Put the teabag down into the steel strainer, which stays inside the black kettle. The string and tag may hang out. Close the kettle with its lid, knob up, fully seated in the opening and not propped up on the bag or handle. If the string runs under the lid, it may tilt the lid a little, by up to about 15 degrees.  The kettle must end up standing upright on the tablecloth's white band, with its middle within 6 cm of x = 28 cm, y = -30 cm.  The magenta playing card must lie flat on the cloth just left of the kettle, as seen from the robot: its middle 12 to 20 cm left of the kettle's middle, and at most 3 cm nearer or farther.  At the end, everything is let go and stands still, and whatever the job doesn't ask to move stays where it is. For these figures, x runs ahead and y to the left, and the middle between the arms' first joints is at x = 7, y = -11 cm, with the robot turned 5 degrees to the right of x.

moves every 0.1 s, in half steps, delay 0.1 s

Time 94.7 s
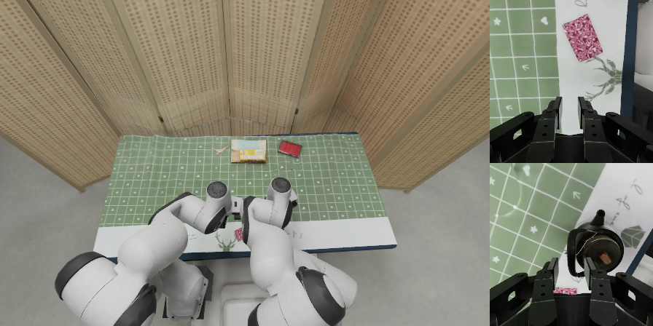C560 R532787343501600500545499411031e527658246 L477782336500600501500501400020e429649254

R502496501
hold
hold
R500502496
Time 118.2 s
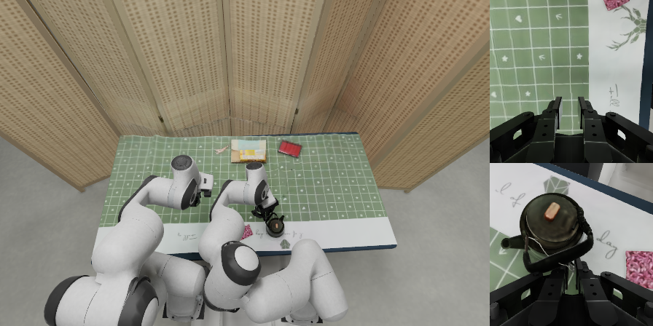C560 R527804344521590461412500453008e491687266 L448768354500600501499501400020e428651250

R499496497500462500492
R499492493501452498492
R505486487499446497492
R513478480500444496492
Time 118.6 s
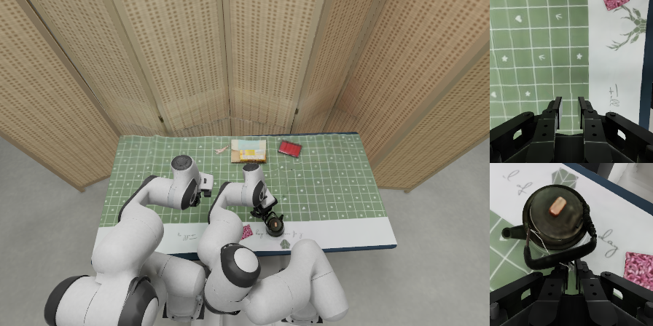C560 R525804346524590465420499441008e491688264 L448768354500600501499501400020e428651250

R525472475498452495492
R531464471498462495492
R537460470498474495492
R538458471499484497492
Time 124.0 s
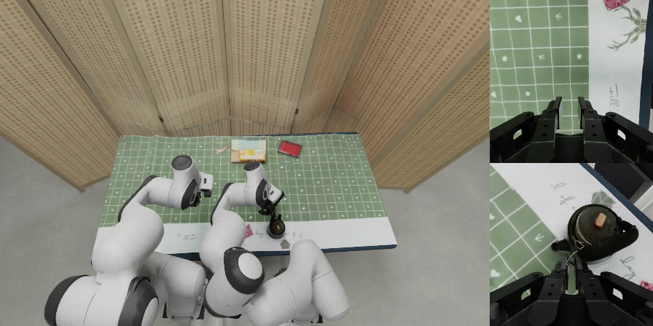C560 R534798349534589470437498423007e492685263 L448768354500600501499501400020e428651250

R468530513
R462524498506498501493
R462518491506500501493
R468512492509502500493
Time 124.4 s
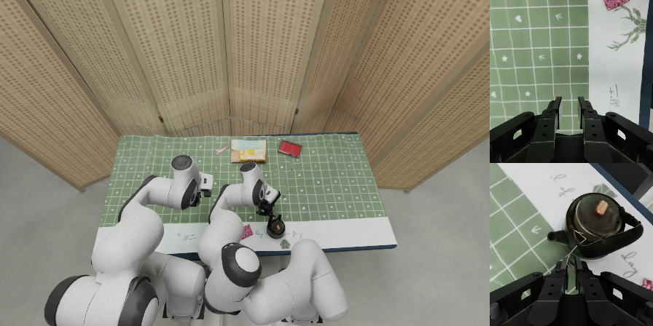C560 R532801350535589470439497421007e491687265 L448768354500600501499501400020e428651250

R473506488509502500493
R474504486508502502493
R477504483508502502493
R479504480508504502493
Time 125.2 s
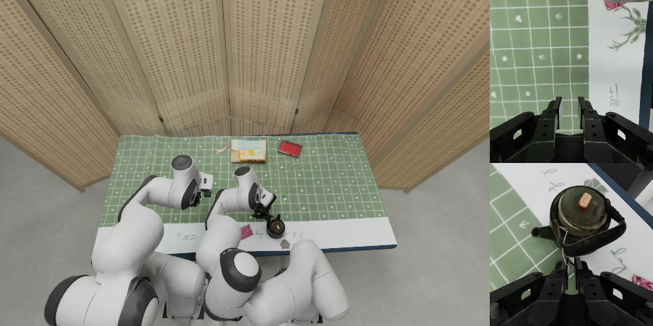C560 R527803346536588470439498420007e492687261 L448768354500600501499501400020e428651250

R492500482507504504493
R494500486507504504493
R494498490507504504493
R494498490507506504493
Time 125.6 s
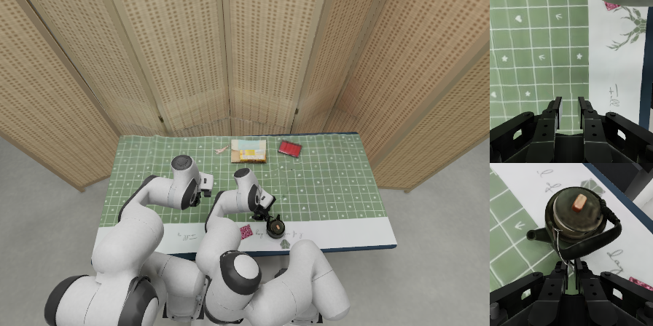C560 R527803345537588470440498420007e492687260 L448768354500600501499501400020e428651250

R493498492507506504493
R493498492507504504493
R495498493507502504493
R496498495
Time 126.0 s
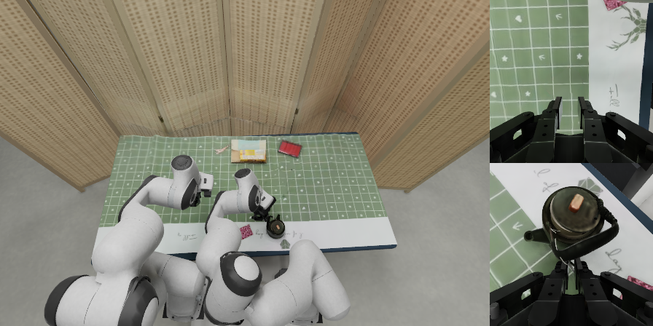C560 R527803344535589471438499421007e492687259 L448768354500600501499501400020e428651250

hold
hold
hold
hold
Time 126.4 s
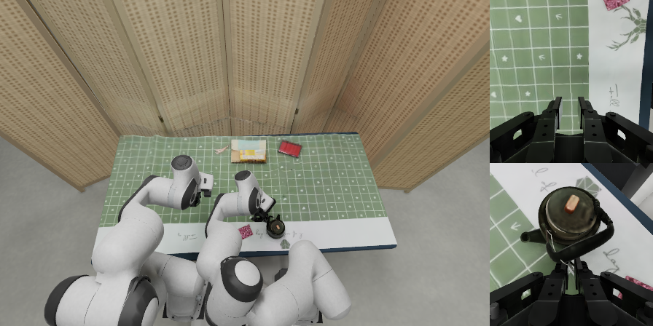C560 R526803343535590473438500421007e493687256 L448768354500600501499501400020e428651250

hold
hold
hold
hold
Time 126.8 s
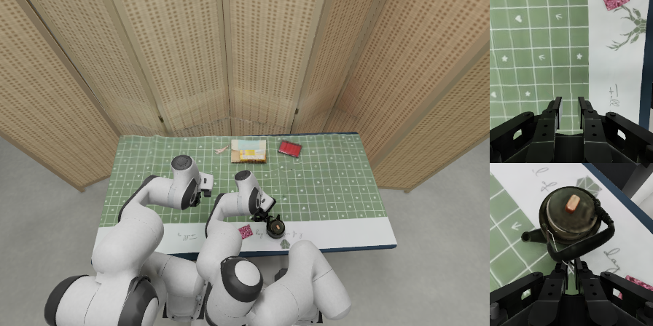C560 R526803343535590473438501421007e493687256 L448768354500600501499501400020e428651250

hold
hold
hold
hold
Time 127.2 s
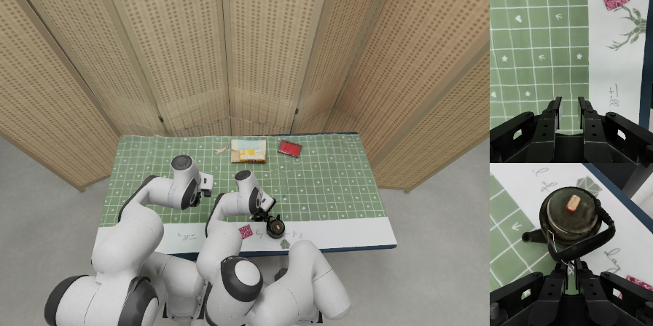C560 R526803344535590473438501421007e493687256 L448768354500600501499501400020e428651250

hold
hold
R496502500
R496502500
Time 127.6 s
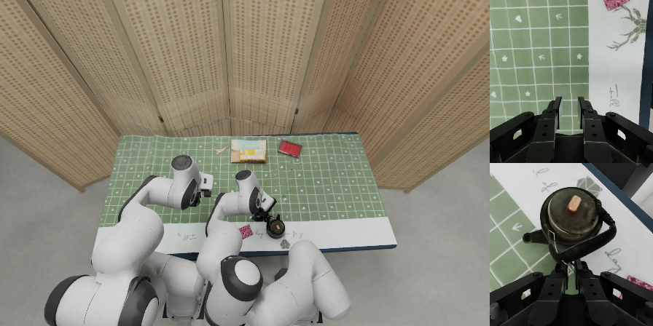C560 R527803344535590473438501422007e493687257 L448768354500600501499501400020e428651250

R496502500
hold
hold
hold
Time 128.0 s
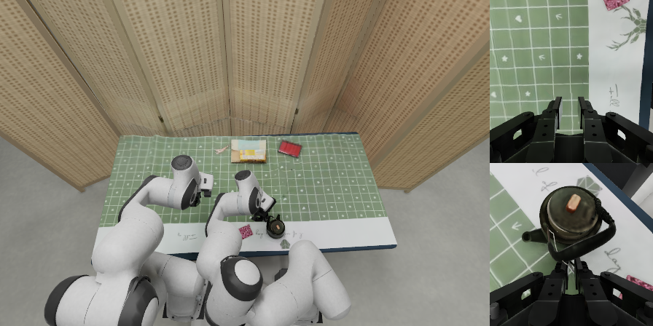C560 R526803344535590473438500421007e493687257 L448768354500600501499501400020e428651250

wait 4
R499500497500500500520 L500500500500500500516
R499500497500502500520 L500500500500500500516
R499500497500502500520 L500500500500500500515
R499500497500502500511
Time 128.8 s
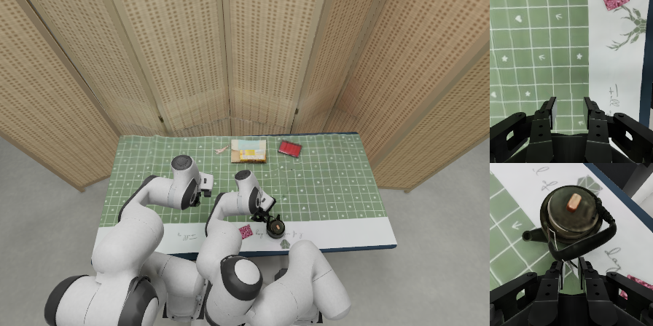C560 R526803344535590473438500421022e493687257 L448768354500600501499501400034e428651250

R498500499
R499500497
R501500498
R501500498
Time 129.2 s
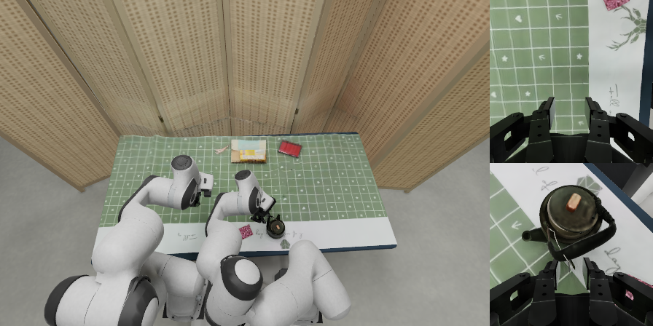C560 R526803344534590473438500421027e493687257 L448768354500600501499501400036e428651250

hold
hold
hold
R495486504502498501500
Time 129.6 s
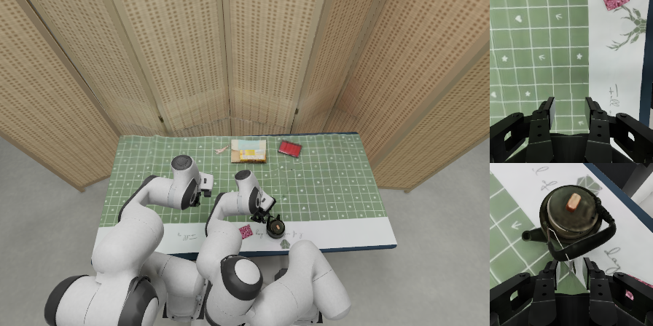C560 R526803344534590473438500421027e493687257 L448768354500600501499501400036e428651250

R493472510504494505500
R492458519508486511500
R492446523510478515500
R502442522514468521500
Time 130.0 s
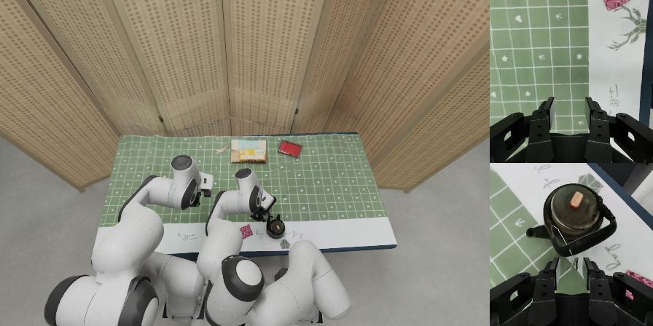C560 R525801346532591475439500421027e494685256 L448768354500600501499501400036e428651250

R515444519515460524500
R527452512515454526500
R530460507514452528500
R531470501513450532500
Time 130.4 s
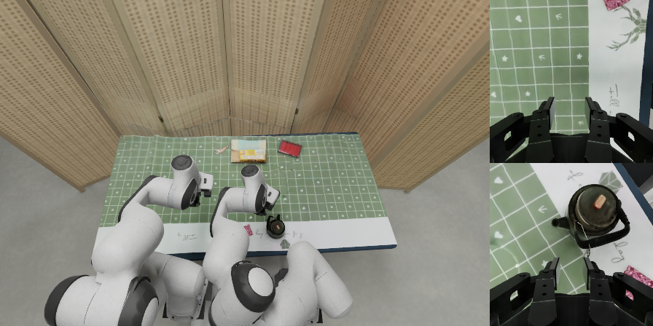C560 R526792351525596487454500411027e499679253 L448768354500600501499501400036e428651250

R531476496510450532500
R531482489510450532472
R529486484507450533472
R528492477507448533473 L527508496499502493500
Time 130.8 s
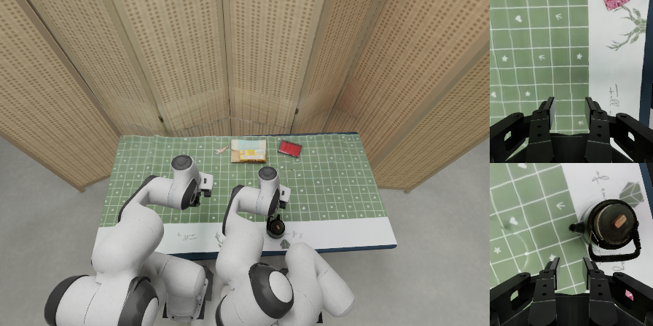C560 R532788352511599496475499403020e507671251 L448768354500600501499501400036e428651250

R529496472505448532488 L552516492499504486500
R527500471505452530500 L577524487499508481500
R521500473504458527500 L589532486500510479500
R517500477503462524500e542470511 L592538486500510479500
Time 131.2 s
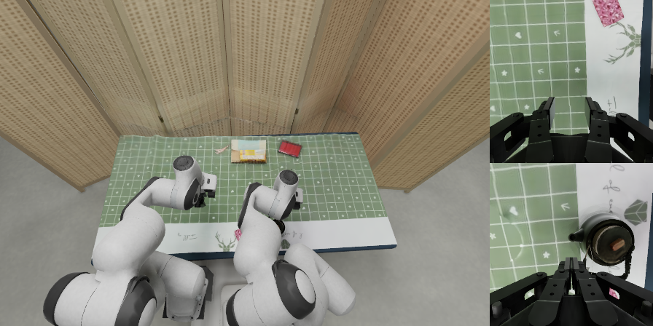C560 R537787349496600498497498400001e515664252 L456768353507600500497500400036e427651251

R508500486504472518499e525482504 L563532488500508484500
R508500486503472515499 L560532489500508484500
R509498484502470517499 L564532491501508482500
R511496483501466519499 L578534490500508479500
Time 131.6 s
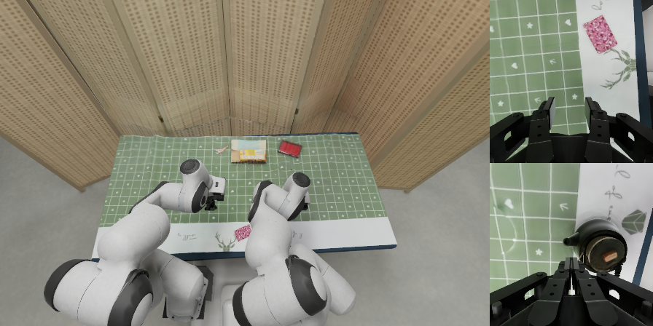C560 R540788347487599497510498401001e520660255 L468772351517599499493500400036e425650256

R509496487500472516499 L562530490499508486500
R509498484499472518499 L565532489499508486500
R508500481497468519499 L568534491500508484500
R511502479497466519499 L579534492500508479500
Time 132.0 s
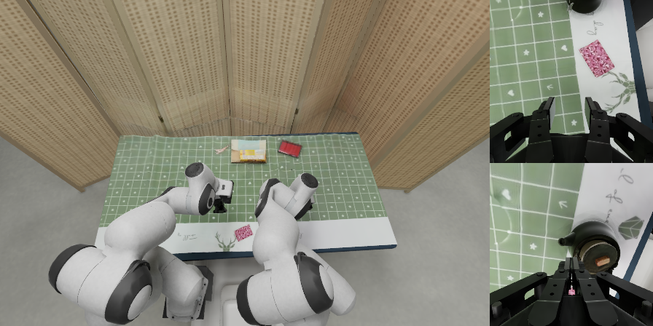C560 R542788345481598495520499402001e522658257 L478775349525597497489500401036e425649262

R512500482497470514499 L562530495500508487500
R511502479495470513499 L564532496499508488500
R506504476493468512499 L569532498499508486500
R505504473492466514499e518488530 L581532501498508483500
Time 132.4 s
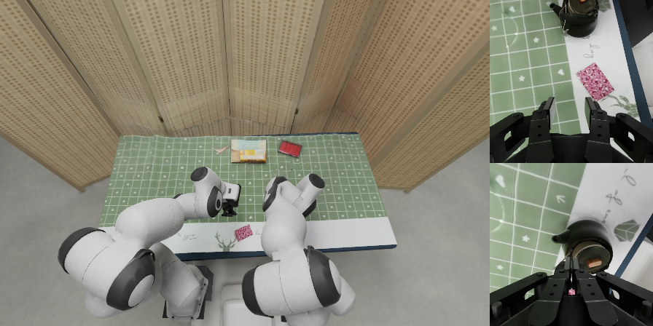C560 R543788342473596491532500405001e526656261 L491779346536593494485500401036e427647270

R504502480494472511499e512492524 L563530504499508488500
R503504481496474512499 L563536504499506493500
R501506482495472509499 L567542506501506494500
R497508480495472509499 L571544504501506494500
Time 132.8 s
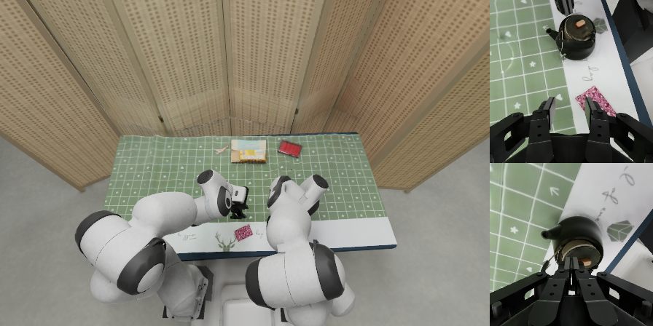C560 R543790338468594485541500409001e528654265 L502782344544589491482499402036e432647278

R497508485496474507499 L556540505
R497514489497478505499 L546542507
R499518493497480505499 L539538507
R500520496498482504499 L535534507
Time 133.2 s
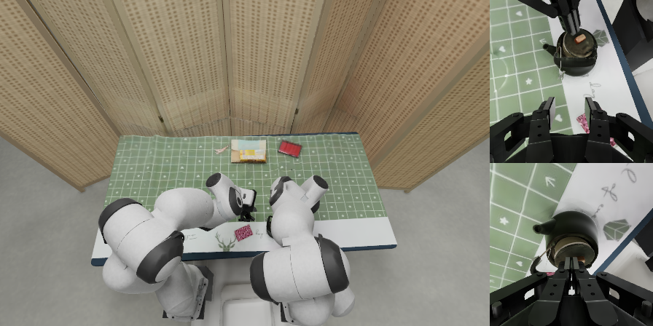C560 R542792335466592481548499412001e531653268 L511787343547588489480499402036e442648285

R503520499499482502499e527490539 L531530505
R504518502501484503499 L527526505
R504512505502486501499 L520520506
R505510507503488499499 L517518507
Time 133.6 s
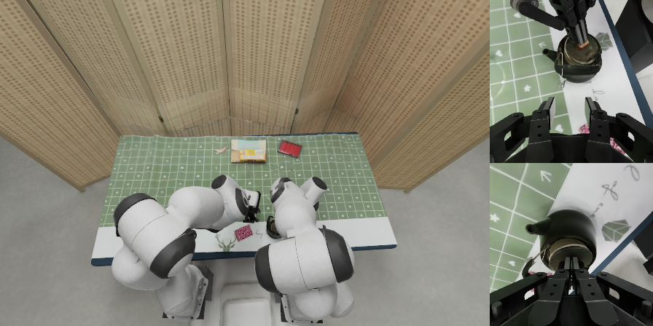C560 R541795334465591478550499414001e533652272 L516791342547588489480499402036e448649287

R504510505503488499499 L515516506
R505512503503488499499 L516516504
R504514502501488498499 L517518502
R504516500501488498499 L517518502
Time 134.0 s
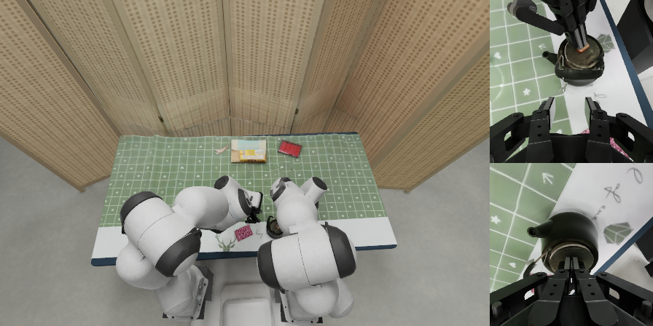C560 R541796334465591478551499414001e535651274 L518792342547588489480499402036e451649288

R504514500501488498499 L512514502
R504514500501488498499 L509512505
R504512500503488499499 L505508507
R504512500504488497499 L502506508
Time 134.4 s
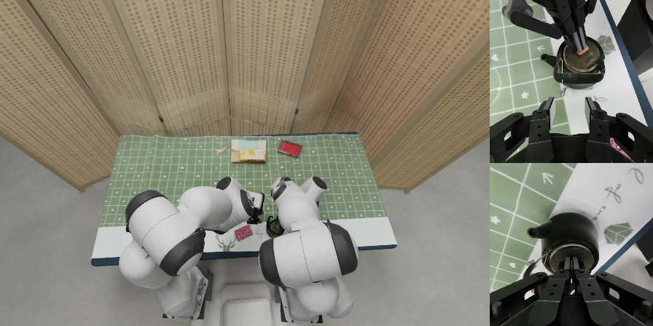C560 R541796334464591478551499414001e536651275 L519794342547588489479499402036e453650289

R504512500504488497499 L502506505
R504512500504490497499 L502506505
R504512500504490497499 L500506504
R504512500504490497499 L501504503
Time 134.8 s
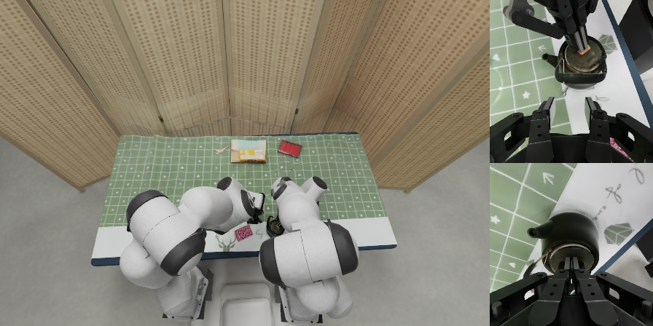C560 R541796334464591478551499414001e536651276 L520794342546588490480500402036e453650289

R504512500504490497499 L501502503
R504512500504490497499
R504512500504490497499
R504512500504490497499
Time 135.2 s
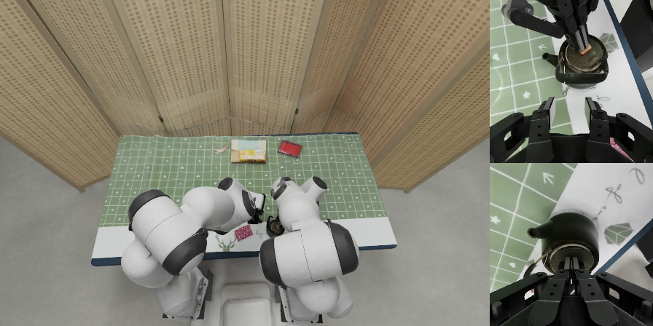C560 R541796334464591478551499414001e536651276 L520795343546589491479500402036e455650290

R504512500504490497499
R504512500504490497499 L506514501499500497494
R504512500502490496499 L515530501499500497494
R504512500502490496499 L521544502500500500495
R505512498502490496499 L526554503
R505512498504490497499 L527554505
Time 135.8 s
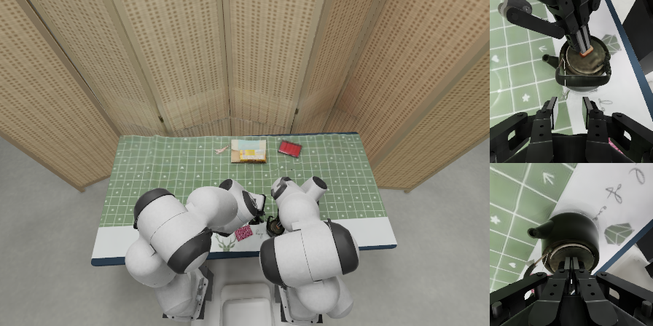C560 R541796335464591478551499414001e536651276 L522797342547588491480501402030e458652291

R505512498504490497499 L525548509
R505512498504490497499 L520538509
R505512498504490497499 L516526509
R505512498502490496499 L510514507500500500470
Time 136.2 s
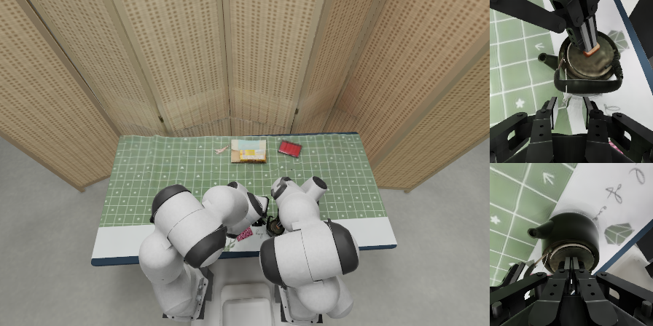C560 R541796335464591478551499414001e536651276 L525805342546588491480500402030e466655295

R505512498502490496499 L506504506500500500470
R505512498502490496499 L503498504501500498471
R505510498502490496499 L501496503501500498483
R505510498502490496499 L501496503501500498482
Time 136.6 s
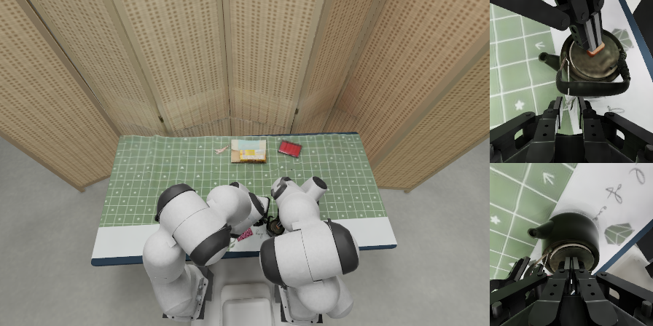C560 R541796335464591478551499414001e536651276 L526806343546588491480500402018e468656296

R505510498502490496499 L501496503500500500482
R505510498502490496499 L501496503
R505510498502490496499 L499496502
R505510498502490496499
R505510498502490496499
R505510498502490496499 L497486496
R505510498502490496499 L496476491
R505510498502490496499 L495466488
R505510498502490496499 L493456483
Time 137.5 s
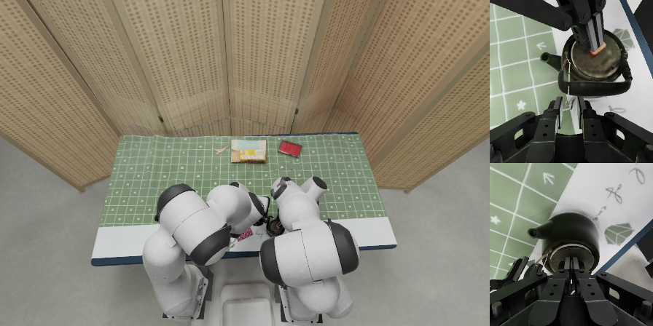C560 R541796335464591478551499414001e536651276 L526806344546589491479501402018e468656295

R505510498502490496499 L492460482
R505510498502490496499 L489466478
R505510498502490496499 L487476477
R505510498502490496499 L486482479
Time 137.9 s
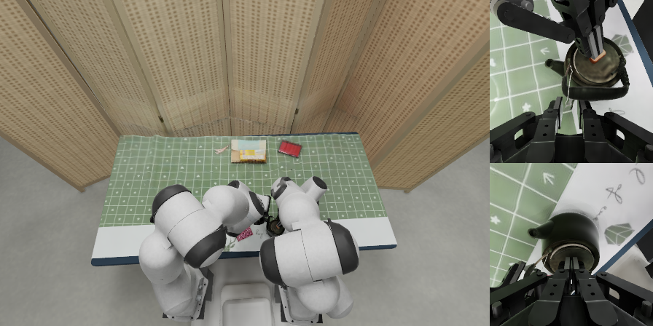C560 R541796335464591478551499414001e536651276 L526803344546588492480502402018e465655294

R505510498502490496499 L488486480
R505510498502490496499 L488486480
R505510498502490496499 L491486484
R505510498502490496499 L493488487
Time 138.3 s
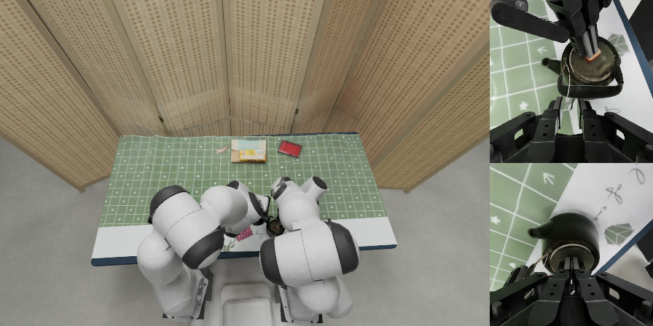C560 R541796335464591478551499414001e536651276 L525802343546589491480501402018e464654293

R505510498502490496499 L497492494
R505510498502490496499 L499496497
R505510498502490496499
R505510498502490496499 L502504501
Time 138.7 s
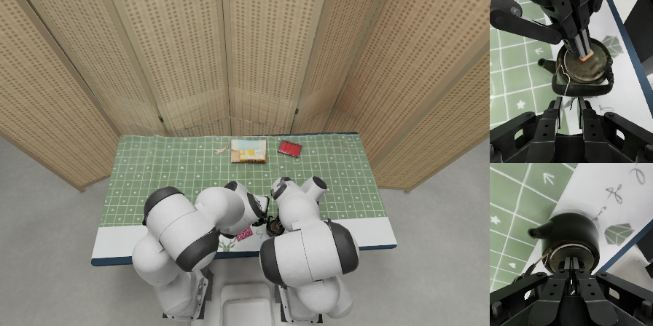C560 R541796335464591478551499414001e536651276 L525800341546588491480501402018e462653292

R505510498502490496499 L504506502
R505510498502490496499 L504506502
R505510498502490496499 L504506502
R505510498502490496499 L504506502
R505510498502490496499 L501506503
R505510498502490496499 L501506503
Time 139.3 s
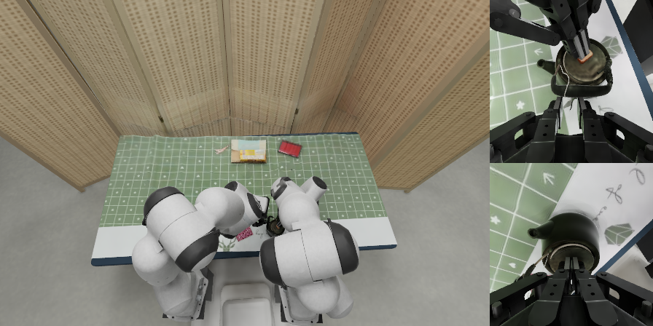C560 R541796335464591478551499414001e536651276 L525800341546588491479501402018e461653292

R505510498502490496499 L501506503
R505510498502490496499 L501506503
R505510498502490496499 L501506503
R505510498502490496499 L501506503
R505510498502490496499 L501504503
R505510498502490496499 L503504504
R504510497502490496499 L503502504
R504510497502490496499 L502498501
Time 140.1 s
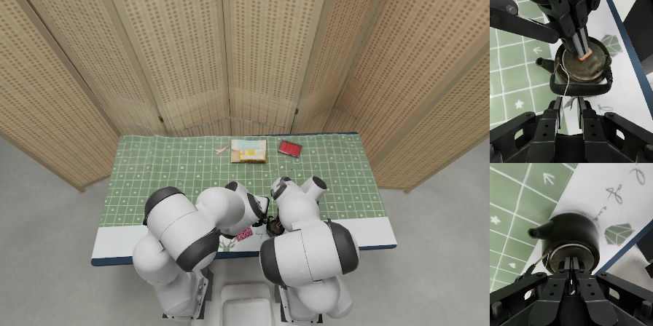C560 R541796335464591478551499414001e536651276 L524801341546589491479500402018e462653292

R504510497502490496499 L501494498
R504510497502490496499 L497492494
R504510497502490496499 L496490491
R504510497502490496499 L493486487
R504510497502490496499 L491484484
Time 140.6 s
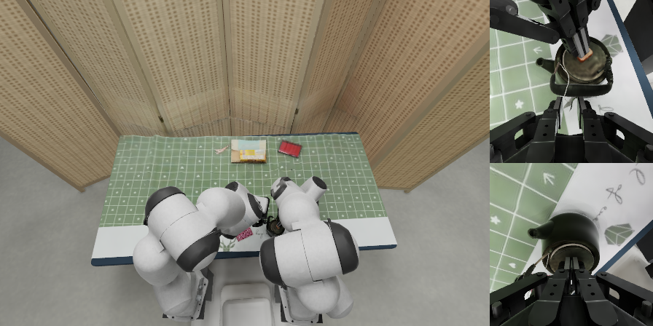C560 R541796335464591478551499414001e536651276 L525801341545589491480500402018e462653292

R505510498502490496499 L488482480
R504510497502490496499 L487480477
R504510497502490496499 L484476475
R504510497502490496499 L485472474
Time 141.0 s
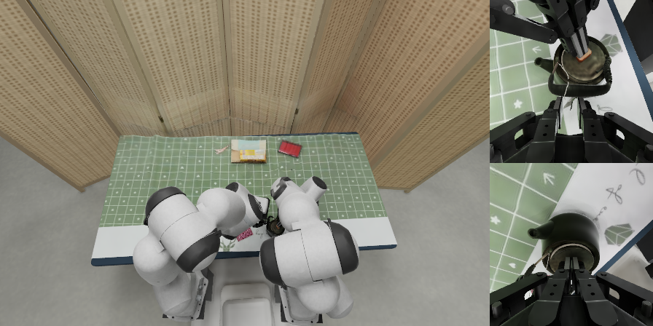C560 R541796335464591478551499414001e536651276 L524801340545589491480500402018e462653292

R504510497502490496499 L483470473
R504510497502490496499 L484466471
R504510497502490496499 L485468474
R504510497502490496499 L485470476
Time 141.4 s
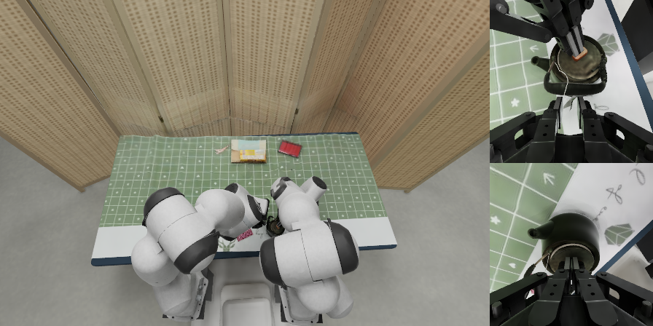C560 R541796335464591478552499414001e536651276 L524800339544589491480500402018e461652291

R504510497502490496499 L488474480
R504510497501490498499 L487476482
R504510497501490498499 L489478483
R504510497501490498499 L489478483
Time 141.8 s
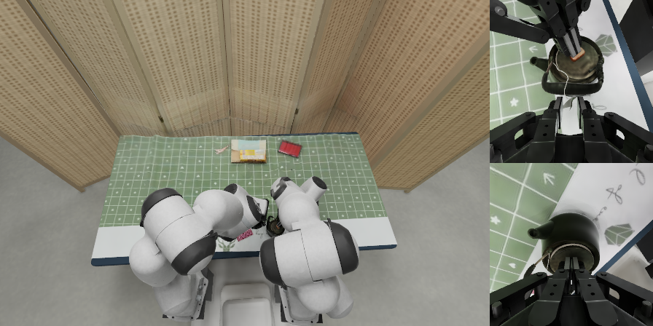C560 R541796335464591478551499414001e536651276 L523800338545589491480500402018e460652290

R504510497502490496499 L492478485
R504510497502490496499 L495478488
R504510497502490496499 L498484495500500496487
R504510497502490496499 L500490500499500497487
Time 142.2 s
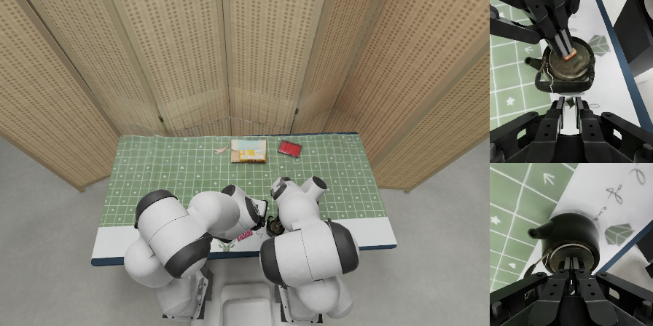C560 R541796335464591478551499414001e536651276 L522798336545589491480500402013e457651289

R504510497502490496499 L500498504500500500487
R504510497502490496499 L502504505
R504510497502490496499 L501506507
R504510497502490496499 L501506507
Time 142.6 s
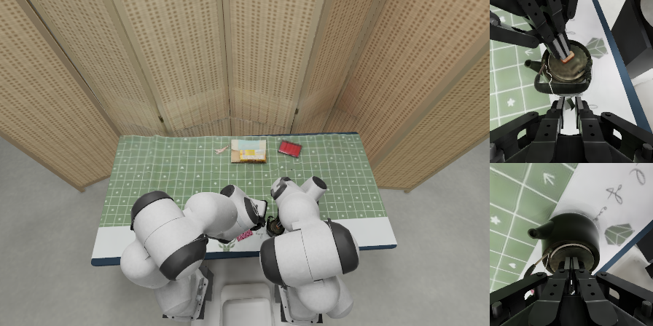C560 R541796335464591478551499414001e536651276 L522796335546588491479501402013e455650288

R504510497502490496499 L502506505
R504510497502490496499 L502506505
R504510497502490496499 L503506504
R504510497502490496499 L503506504
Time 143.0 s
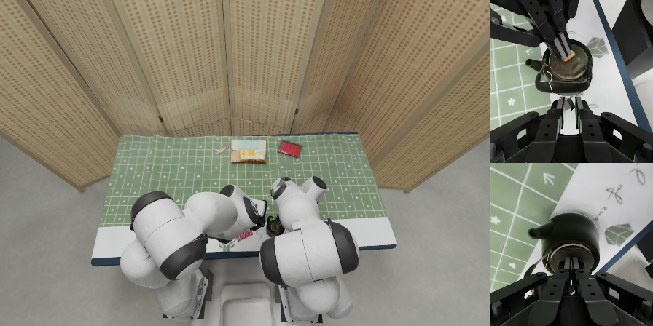C560 R541796335464591478551499414001e536651276 L522796336546588491480501402013e455650288

R504510497502490496499 L503506504
R504510497502490496499 L503506504
R504510497502490496499 L503506504
R504510497502490496499 L503506504
R504510497501490498499 L504504502
R504510497501490498499 L504504502
R504510497501490498499 L503502499
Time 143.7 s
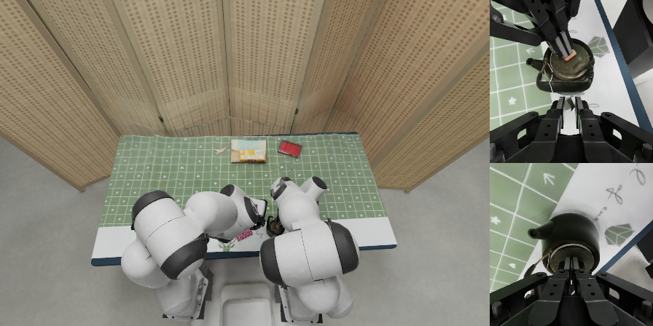C560 R541796335464591478551499414001e536651276 L522796336546589491480501402012e455650288

R504510497502490496499
R504510497502490496499
R504510497502490496499
R504510497502490496499
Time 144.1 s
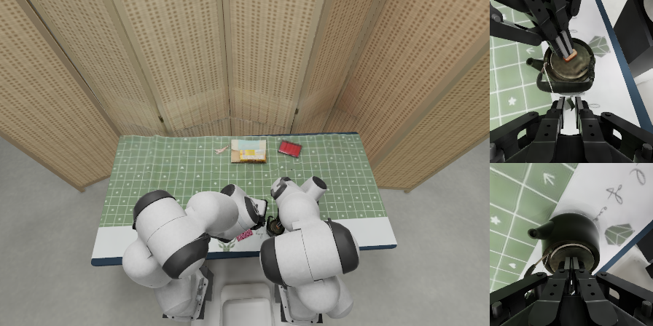C560 R541796335464591478551499414001e536651276 L522797336545589491480500402012e456650289

R504510497502490496499
R504510497502490496499
R504510497502490496499
R504510497502490496499
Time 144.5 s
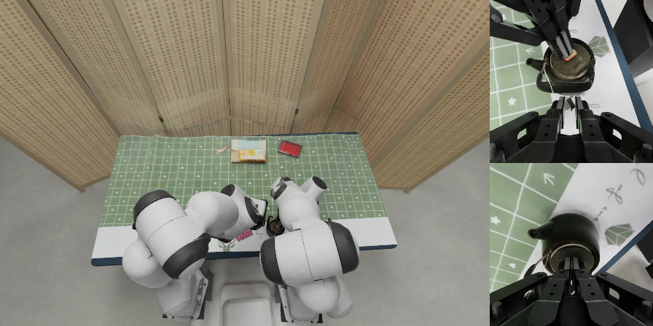C560 R541796335464591478551499414001e536651276 L522797336545589491480500402012e456650288

R504510497502490496499
R504510497502490496499
R504510497502490496499
R504510497502490496499
